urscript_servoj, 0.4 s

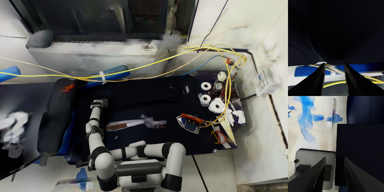R joints -8 -35 -97 -68 21 74 3, 130 358 94, 1 40 -92, 99 11 6, 34. L joints -48 19 -37 -34 -128 -31 -3, 633 309 92, 59 9 -80, -5 100 7, 35. Camera -97 -33 1386, 51 -1 -86, -7 -100 -2
servoj([-0.1440, -0.6188, -1.6845, -1.1937, 0.3579, 1.2988, 0.0550]) # right
rq_move(160) # right
servoj([-0.8402, 0.3232, -0.6415, -0.5948, -2.2311, -0.5367, -0.0544]) # left
rq_move(157) # left

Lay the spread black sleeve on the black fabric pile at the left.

servoj([-0.1607, -0.6037, -1.6672, -1.2626, 0.3699, 1.3498, 0.0686]) # right
rq_move(156) # right
servoj([-0.9166, 0.4063, -0.9253, -0.6613, -1.9279, -0.4890, -0.1129]) # left
